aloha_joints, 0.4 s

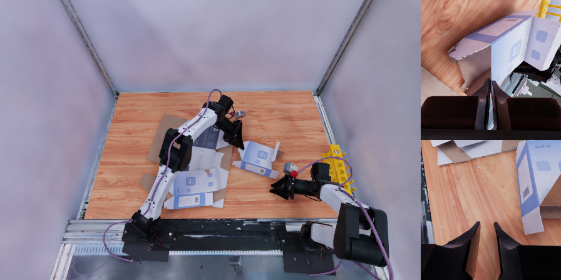R joints -8 71 21 -20 -69 -62, 197 -188 50, 24 90 -35, 94 -30 -12, 21. L joints -29 146 130 -59 49 -18, 377 -61 75, -22 -75 -62, -21 -59 78, 2. Camera -146 34 953, 53 5 -85, 6 -100 -2
[-0.509, 2.546, 2.272, -1.026, 0.857, -0.315, 0.03, -0.139, 1.241, 0.365, -0.348, -1.198, -1.081, 0.24]

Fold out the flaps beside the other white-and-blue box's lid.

[-0.504, 2.656, 2.444, -1.091, 0.848, -0.310, 0.00, -0.139, 1.241, 0.365, -0.348, -1.196, -1.081, 0.24]
